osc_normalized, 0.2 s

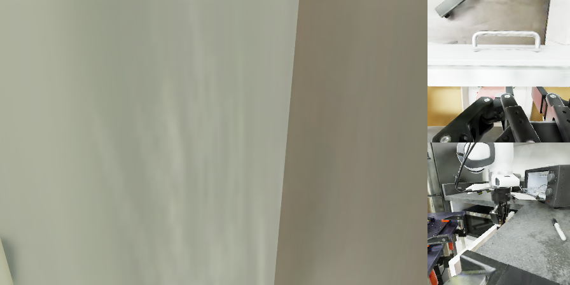R 411 -48 -48, -1 0 -100, 57 82 -1, 30. Camera -134 547 546, 64 -60 -47, -68 -73 0

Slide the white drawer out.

[-0.112, 0.076, 0.002, 0.000, 0.000, 0.000, 0.31]
